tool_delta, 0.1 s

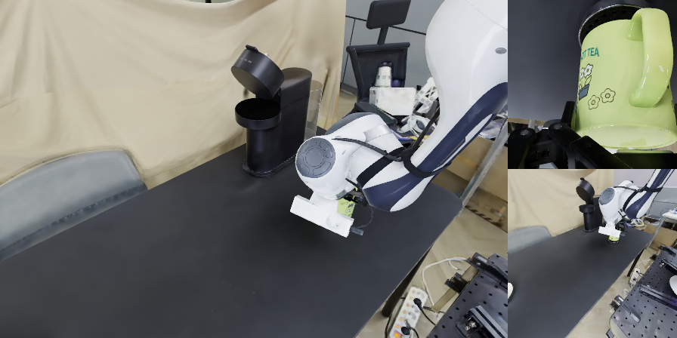R 233 563 589, 38 76 53, -83 1 56, 83. Camera 663, 0 63 78, 100 0 0

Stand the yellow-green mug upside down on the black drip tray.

R509498507502500499477
